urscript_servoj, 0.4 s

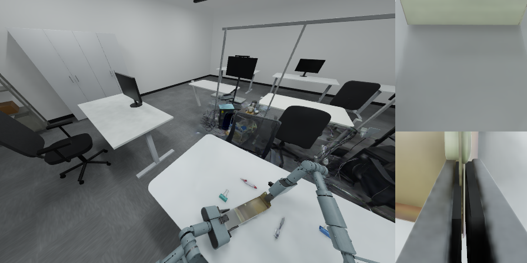R joints 141 -65 -83 -74 39 117 -27, 488 -431 50, -14 35 -93, 33 -87 -37, 1. L joints -100 -103 150 -89 2 38 19, 396 -188 25, 30 -78 -55, -94 -35 0, 75. Base. Camera 212 1 797, 79 0 -62, 0 -100 0
servoj([2.4563, -1.1306, -1.4498, -1.2953, 0.6856, 2.0507, -0.4658]) # right
rq_move(251) # right
servoj([-1.7389, -1.7920, 2.6107, -1.5517, 0.0332, 0.6563, 0.3352]) # left
rq_move(38) # left
set_base([0.000, 0.000, 0.0000])

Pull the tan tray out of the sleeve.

servoj([2.4838, -1.1008, -1.4454, -1.2384, 0.6867, 2.0431, -0.5073]) # right
rq_move(255) # right
rq_move(158) # left
